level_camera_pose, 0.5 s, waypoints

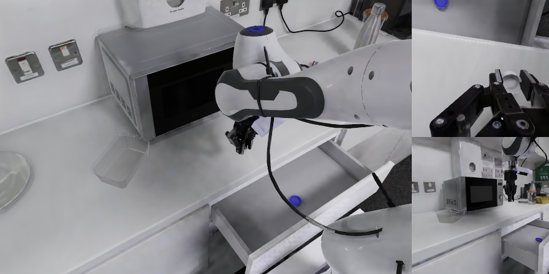R 110 645 601, 2 100 -2, -75 0 -66, 29. Camera 741, 0 71 70, 100 0 0
R528661400502600498425500434029

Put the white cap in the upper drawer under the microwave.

R569659408500600500410500456000
